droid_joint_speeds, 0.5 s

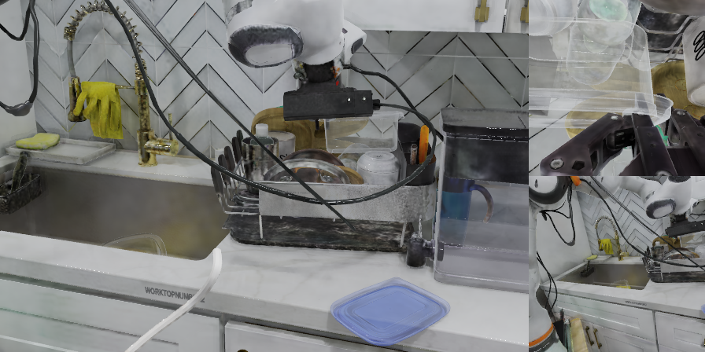R joints -3 17 1 -97 46 137 -83, 757 57 196, 48 47 -74, -76 65 -8, 14. Camera 76 -760 442, 53 79 -32, 83 -56 0

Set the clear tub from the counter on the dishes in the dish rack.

[0.00, 0.00, 0.00, 0.00, 0.00, 0.00, 0.00, 0.60]
